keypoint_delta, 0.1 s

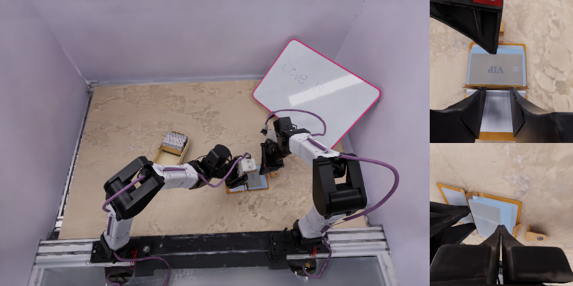R 167 909 357, -38 92 7, 92 38 9, 0. L 99 914 332, 85 53 10, 12 -1 -99, 39. Camera 938, -1 88 47, 100 2 0

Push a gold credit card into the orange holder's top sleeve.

R500502500501500496501500496 L501490501505495498504493507
